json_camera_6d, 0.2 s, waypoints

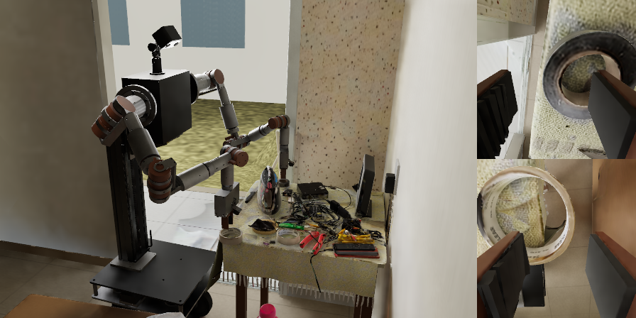R -42 245 1636, -1 94 34, -35 31 -88, 35. L 229 78 2202, 0 94 34, -8 34 -94, 44. Camera 876, 0 -94 -34
{"right": {"position": [-0.042, 0.245, 1.636], "rotation": [0.938, 0.124, -0.325, -0.348, 0.313, -0.884], "gripper": 0.035}, "left": {"position": [0.229, 0.078, 2.202], "rotation": [0.997, 0.024, -0.078, -0.082, 0.335, -0.939], "gripper": 0.044}}

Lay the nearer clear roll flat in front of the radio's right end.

{"right": {"position": [-0.042, 0.244, 1.636], "rotation": [0.938, 0.124, -0.325, -0.348, 0.313, -0.884], "gripper": 0.035}, "left": {"position": [0.229, 0.080, 2.203], "rotation": [0.997, 0.025, -0.077, -0.081, 0.336, -0.938], "gripper": 0.043}}
